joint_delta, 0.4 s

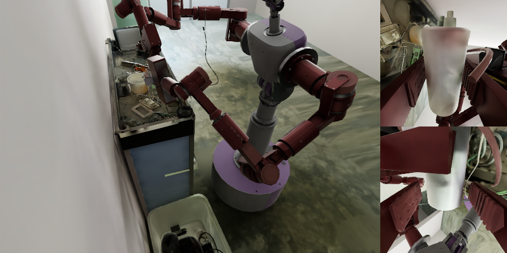R joints 19 78 32 -57 110 93 44, 601 -3 258, -15 67 -73, 7 -73 -68, 55. L joints 0 75 -44 -83 -96 57 -69, 636 5 252, 15 -95 -27, 14 -25 96, 37. Base. Camera 727 802 697, -22 -69 -69, -95 30 0

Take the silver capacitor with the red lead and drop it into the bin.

R533484518542512544481499 L500500500500500500500463 B500500501
